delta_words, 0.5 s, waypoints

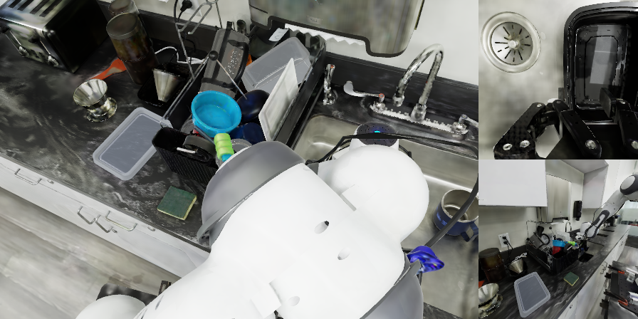R 157 936 404, 0 100 -2, -39 -2 -92, 51. Camera 1046, -12 83 54, 99 14 0

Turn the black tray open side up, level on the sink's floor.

R right 8 down 8 away 8 tipaway 1
